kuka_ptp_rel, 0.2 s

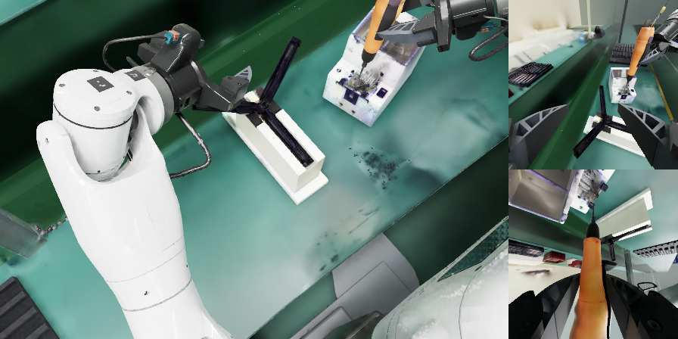R joints 18 18 -38 -118 -123 -10 -32, 381 -263 275, 58 63 -51, -74 68 -1, 35. L joints 66 -77 -79 -102 18 43 -79, 466 -11 293, 28 -81 -52, -95 -31 -3, 90. Camera 107 203 860, 31 -24 -92, -61 -79 0

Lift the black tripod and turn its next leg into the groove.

R: GRIP(0.0)
L: PTP_REL {A1 -6.98, A2 -0.73, A3 11.15, A4 1.70, A5 1.02, A6 1.37, A7 0.27}
